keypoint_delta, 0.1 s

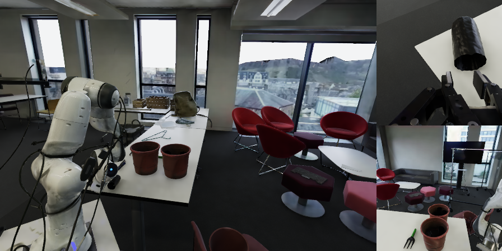R -569 683 1016, -58 60 56, 68 -2 73, 33. Camera 735, 1 28 96, 100 -3 0

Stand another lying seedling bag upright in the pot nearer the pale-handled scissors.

R493506507497493503490495497
